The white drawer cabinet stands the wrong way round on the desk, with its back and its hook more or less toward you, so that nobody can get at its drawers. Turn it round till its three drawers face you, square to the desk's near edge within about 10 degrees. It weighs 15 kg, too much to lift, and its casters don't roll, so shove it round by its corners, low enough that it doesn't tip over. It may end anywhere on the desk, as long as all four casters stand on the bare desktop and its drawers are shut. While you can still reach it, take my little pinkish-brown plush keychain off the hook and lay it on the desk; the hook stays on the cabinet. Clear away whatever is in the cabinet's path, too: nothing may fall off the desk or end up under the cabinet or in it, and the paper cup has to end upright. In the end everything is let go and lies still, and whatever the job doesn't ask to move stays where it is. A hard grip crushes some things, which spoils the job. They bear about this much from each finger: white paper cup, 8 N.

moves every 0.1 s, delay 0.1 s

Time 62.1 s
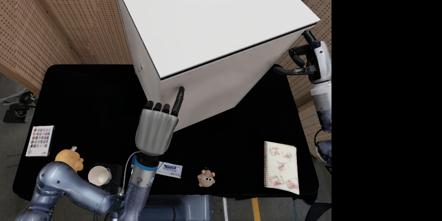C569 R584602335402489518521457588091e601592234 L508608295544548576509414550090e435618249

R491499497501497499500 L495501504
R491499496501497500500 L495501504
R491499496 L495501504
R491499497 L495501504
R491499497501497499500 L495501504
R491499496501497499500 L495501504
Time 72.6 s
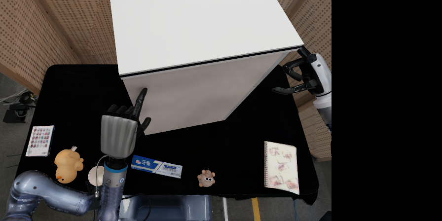C569 R575599317401489492497457590095e604589231 L488608294547536580498409542090e418622243

R489494491503496501500 L487499506501496499500e493503495
R488494491503495501500 L487499506500496499500
R489494491503495501500 L488499505500497499500
R489494490503495501500 L488499505500497499500
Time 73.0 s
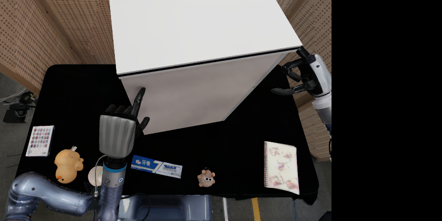C569 R574599317401488491497456590095e604589231 L487608294547536581497409542090e416623242

R488494489503495501500 L487500505501497499500
R488494489503495502500 L486500505501496499500
R488495488503494502500 L486500505500496499500
R488495488503494501500 L486499505500496499500
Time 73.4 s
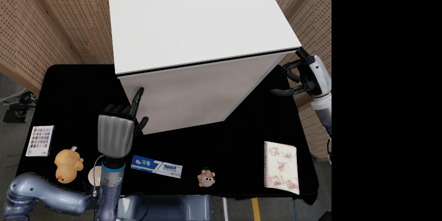C569 R574599316401487491497456590095e604589231 L486608294547536581497409542090e415622241

R487495488503495501500 L486500505500496499500
R487495487503495501500 L486500505500496499500
R487495487503494501500 L486500505500497499500
R488495488503494501500 L487500505500497499500
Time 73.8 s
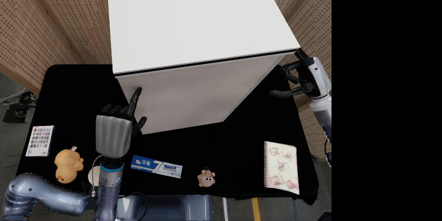C569 R573599315401486490497455589095e604589231 L484608294547535581497409542090e415622241

R487495487503494501500 L487500505500496499500
R487495487503494501500 L487500504500496499500
R487495486503494501500 L486500504500496499500e493503495
R487495487503494501500 L487500504500497499500e492502495
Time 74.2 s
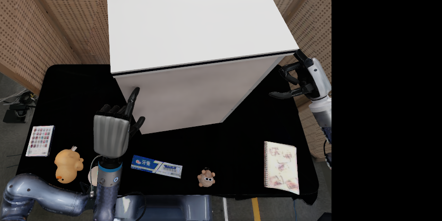C569 R572599314402486489496454589095e604590231 L483608295546535581496409541090e414622241

R487496488503494501500 L488500505500497499500
R487496488503494501500 L488500505500497500500
R487496487503494501500 L488500504500497500500
R487496487503494501500 L488500504500497499500
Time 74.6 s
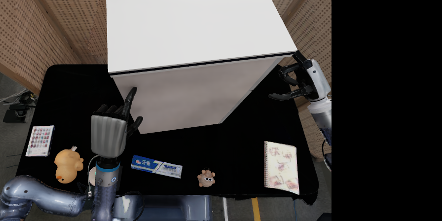C569 R571599312402485487495454588095e604590231 L481608295546535582496409541090e412623240

R487496488503495502500 L489500504500497499500
R486496487503494502500 L488500504500497499500
R486496486503494502500 L488500504500497499500
R486496486503494501500 L488500504500497500500
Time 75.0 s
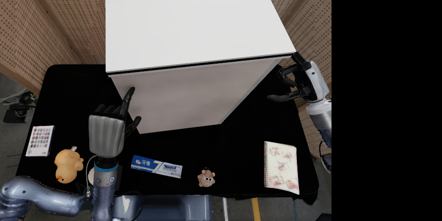C569 R570599312402484486495453588095e604591231 L480608295546535582496409541090e411622239

R487496487503494501500 L489500504
R487496487503494501500 L489501504
R487496487503494501500 L490501504
R486496487503494501500 L489501504500497499500
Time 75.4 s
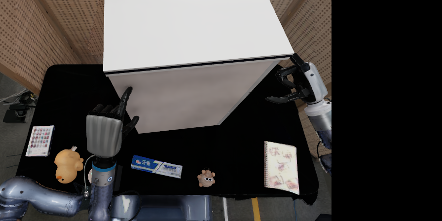C569 R569599310403483485495452587095e604591230 L479608295546535582496409541090e410622239

R486497487503494501500 L490501504
R486497487502494501500 L490501504
R487497487502494501500 L490501503
R487497487502494501500 L490501503
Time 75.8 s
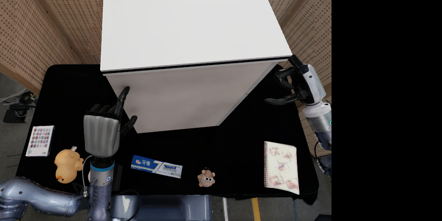C569 R568599309403482484494451587095e604591230 L477608295545534582495409541090e409622239

R487497487503495501500 L491501503
R486497487503495501500 L491501503
R486497487502494501500 L491501503
R487497488502494501500 L492501503
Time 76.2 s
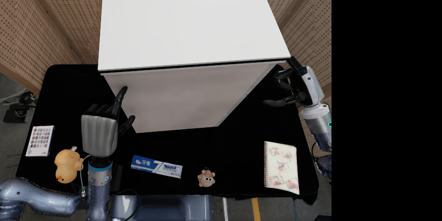C569 R567599308403482483494450587095e605591230 L476608295545534583494409541090e408621238

R488497488502494500500 L492501503
R488497489502494500500 L493501503e496503496
R488497489502495500500 L494501503e497503496
R489497490502495500500 L495501503
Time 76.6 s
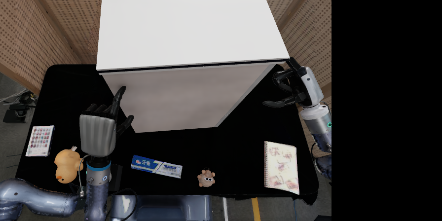C569 R567599307403481482494450587095e605591230 L475608295545534583495409541090e407621238

R489497490502495500500 L495501502
R490497491502495500500 L496501502
R490497491502495500500 L496501502
R490497491502495500500 L496501502
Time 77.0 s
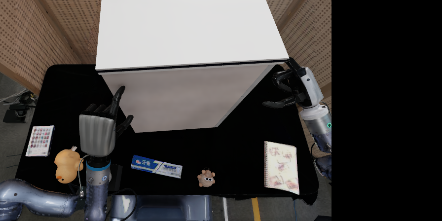C569 R567599307403481482494450586095e605591230 L475608295545534583494409541090e407622237

R490497491502495500500 L496501502
R490497491502495500500 L496501502
R490497491502496500500 L496501502
R490497491502496500500 L496501502
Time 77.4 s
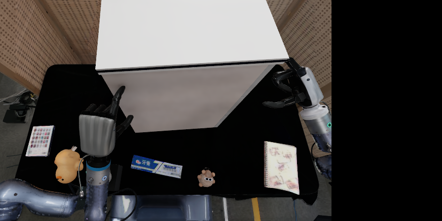C569 R567599307403482482493450586095e604591230 L475608295545534583494409541090e407622237

R490497491502495500500 L496501502
R490497491502495500500 L496501502
R490497491502495500500 L496501502
R490497491502495500500 L496501502
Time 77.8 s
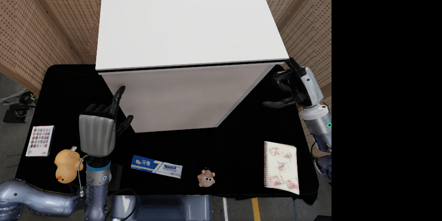C569 R567599307403482482493450586095e604591230 L475608295545534583494409541090e407622237

R490497491502495500500 L496501502
R489497490502495501500 L495501502
R488497490502495501500 L494501503
R487497489502495501500 L493501503
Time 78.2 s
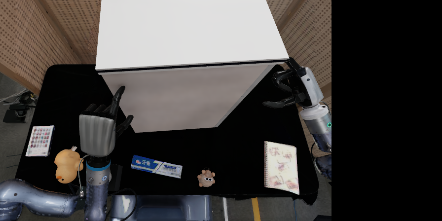C569 R567599307403482482493450586095e604592230 L475608295545534583494409541090e407622237

R486497488502495501500 L492501503
R486497487502494501500 L491501503
R486497487502494501500 L491501503501498500500
R485497486502494501500 L490501503
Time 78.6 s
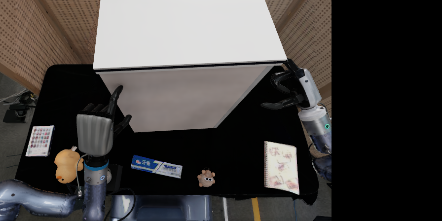C569 R566599306404480481493449586095e605591230 L473608296545534583494409541090e406621237

R484498485502494501500 L489501503
R485498486502494500500 L491501503
R486498487502494500500 L492500503
R485498487502494501500 L491500503
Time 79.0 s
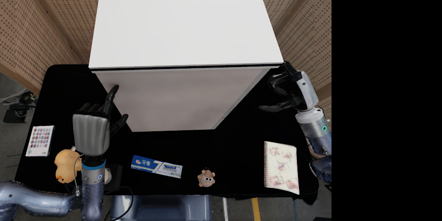C569 R564599304404479480493449586095e605591230 L471609296544533583494408540090e405621236

R485498486502494501500 L491501503
R485498486502494501500 L491501503
R485498487502494501500 L492501503
R485498487502494501500 L491501503
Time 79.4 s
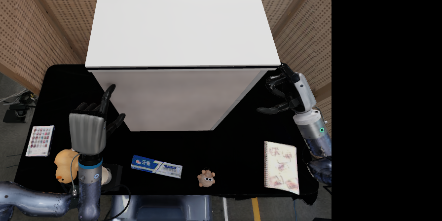C569 R562600303405479478492448585095e605591230 L469609297544533583493408540090e403620236

R485498487502494501500 L492501503500499501500
R484498487502494501500 L492501503
R484498487502494501500 L492501503
R485498487502495501500 L493500503
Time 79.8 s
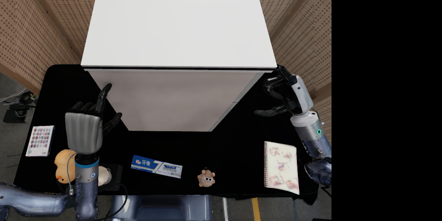C569 R560600301405478476491447585095e605591230 L466609297544533584494408540090e401619235

R485498487502495501500 L493500503
R486498487502494501500 L494501503
R486498487502494501500 L494501502
R485498487502495501500 L493501503500500502500
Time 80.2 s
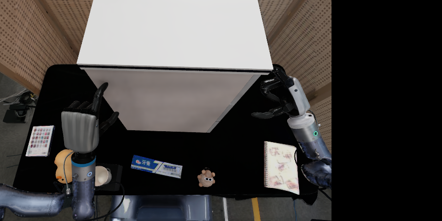C569 R558600299406477475491447584095e605592229 L464609298544533584494408540090e400617235

R484498487502494501500 L493501503
R485498487501494501500 L494501503
R486498488501495501500 L495501502
R486498488502495501500 L494501503
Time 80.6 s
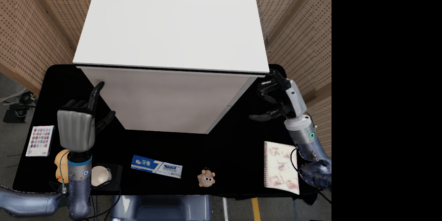C569 R556600298407475474491446584095e605592229 L461609298543534584494408540090e398616234

R486498488502495501500 L495501503
R486499488502495501500 L495501503
R485499488501495501500 L494501503
R500500500500500500500 L500500500500500500500
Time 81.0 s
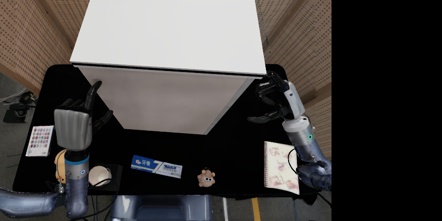C569 R555600296407475473491445583095e605592229 L460609299544534583495408540090e396615234

R500500500 L500500500
R503500503
R504500503
R503501503
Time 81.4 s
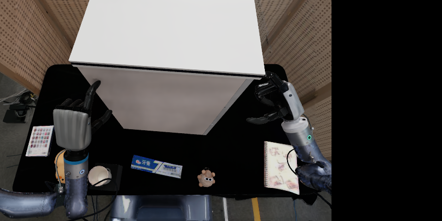C569 R555599296407475472490445583095e605592229 L459609299543534584495408540090e396615233

R501501502
R501501502
R501503502
R500506502
R498504500499499500500 L499500501
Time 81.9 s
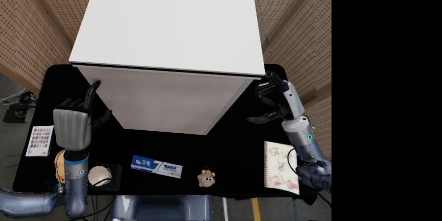C569 R554600296407475472490445583095e605592230 L459609299543534584495408540090e396615233

R497501499 L497501503500499500500
R496499498501499500500 L495501504
R495499497501498500500 L493501505499498501500
R493499497 L492501505
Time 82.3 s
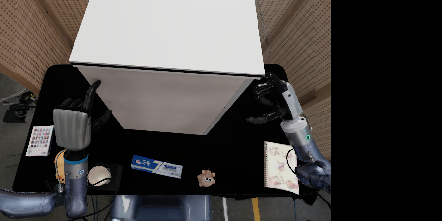C569 R554600296408474472490445583095e605593230 L459609299544533584494408540090e396615233

R492498496 L491501505499497500500
R492498495500497500500 L491501505
R492499495500497500500 L491501505
R490499494501497500500 L489501506
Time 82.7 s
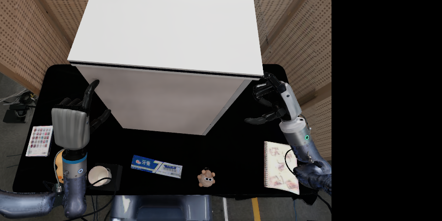C569 R553600296408474471490445583095e605593230 L458608299543534584494408540090e395614233

R489499493501497501500 L488501506500498501500
R489499492501497501500 L488501506
R489499492500497501500 L488501506
R489499492500496501500 L488501506
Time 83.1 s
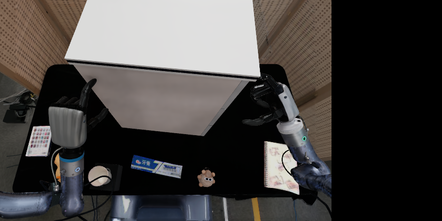C569 R552600295408473471490445583095e604593230 L456608300543534584495408540090e394613233

R489500492501496500500 L489501505
R488500491501497500500 L489501505
R487499491500497501500 L488501505499498501500
R488499491500496501500 L489501505
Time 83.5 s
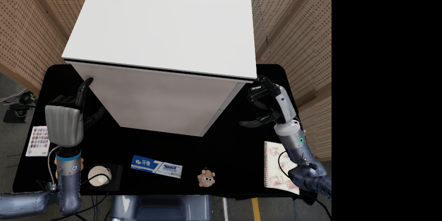C569 R550600293409472470490445583095e604593230 L454608301543534584495408540090e393611232

R489500492501496500500 L490502505
R488500492501497500500 L491502505500499501500
R487500491500496500500 L490502505
R487500491500496501500 L490502505
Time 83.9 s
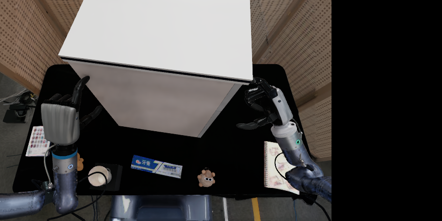C569 R548600292409471470490445583095e604593230 L451608302543534584496408540090e391610231

R488500492501497500500 L491501505
R487500492500496500500 L491502505499499502500
R487500491500496501500 L491502505
R487500491500496501500 L491502505
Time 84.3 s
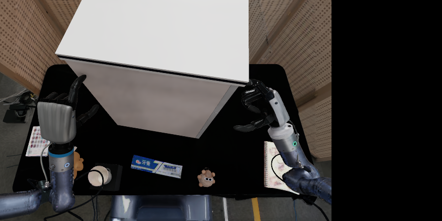C569 R546600291410470469490445583095e604593230 L449608303543535583496408540090e390608231

R486500491500496500500 L491502505
R486500491501496500500 L492502504
R486500491501496500500 L492502505
R486500492500496500500 L492502505
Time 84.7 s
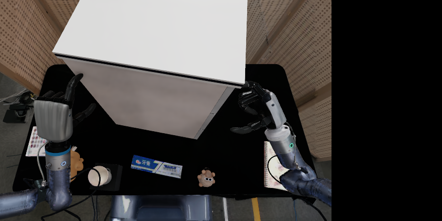C569 R544600289410470468490444582095e604593230 L447608304542535583497408540090e389607230

R485500491500496501500 L492502505499499502500
R486500492500496501500 L493501504
R487500492500496500500 L494502504
R486500492500497500500 L494502504
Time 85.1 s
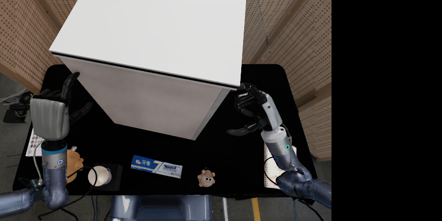C569 R541600288411468468490444583094e604593230 L444608305542536584497409540090e388606230

R486501492500497500500 L494502504
R486501492500496500500 L494501504499500502500
R486501492500496500500 L494501504
R485501492500496500500 L494502504
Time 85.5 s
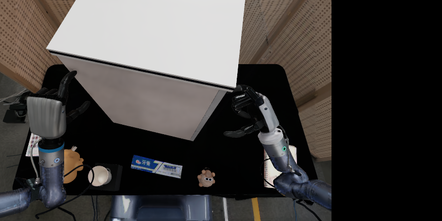C569 R539600287411467467490444582094e604594231 L442608306542536583498409541090e387604229

R486501492500496500500 L495502504
R485501492500496500500 L495502504
R485501492500496500500 L495502504499501501500
R485501492500496500500 L495502504
